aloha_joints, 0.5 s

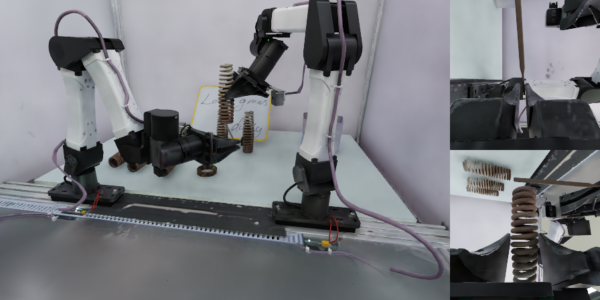R joints 29 88 90 -88 -34 99, 181 -63 268, -21 53 -82, -93 -37 0, 48. L joints -106 100 33 64 -69 -91, 36 -102 176, 80 -60 -2, -1 -5 100, 4. Camera -598 -197 403, 92 17 -36, 18 -98 0
[-1.845, 1.749, 0.567, 1.112, -1.196, -1.590, 0.05, 0.502, 1.535, 1.575, -1.527, -0.600, 1.722, 0.56]

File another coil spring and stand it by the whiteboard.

[-1.741, 1.624, 0.592, 0.540, -1.028, -1.671, 0.00, 0.349, 1.572, 1.621, -1.444, -0.626, 1.726, 0.04]
